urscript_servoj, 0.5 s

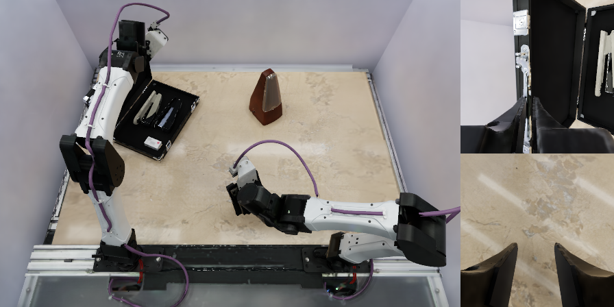R joints 71 72 37 -6 30 24, 173 -21 104, 68 46 -58, 56 -83 0, 46. L joints -7 113 116 -43 -24 42, 526 330 267, 74 31 -60, -30 -65 -70, 8. Camera -157 6 955, 48 0 -88, 0 -100 0
servoj([1.2420, 1.2494, 0.6489, -0.1067, 0.5199, 0.4130]) # right
rq_move(121) # right
servoj([-0.1306, 1.9759, 2.0284, -0.7544, -0.4181, 0.7344]) # left
rq_move(233) # left

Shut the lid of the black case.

rq_move(120) # right
servoj([-0.2403, 1.9473, 1.9621, -0.8412, -0.3847, 0.5188]) # left
rq_move(246) # left
